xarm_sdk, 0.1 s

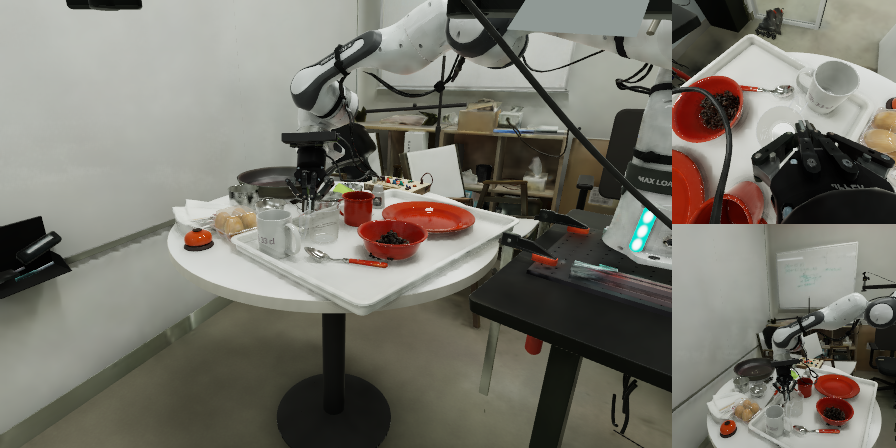R 667 169 84, -39 48 -78, 81 58 -5, 6. Camera -42 846 408, 63 -69 -35, -74 -67 0
arm.set_servo_cartesian([666.6, 168.6, 83.6, -176.4, -38.4, 123.3])
arm.set_gripper_position(56)

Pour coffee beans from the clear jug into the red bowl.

arm.set_servo_cartesian([666.7, 168.6, 79.5, -174.8, -38.1, 121.0])
arm.set_gripper_position(0)
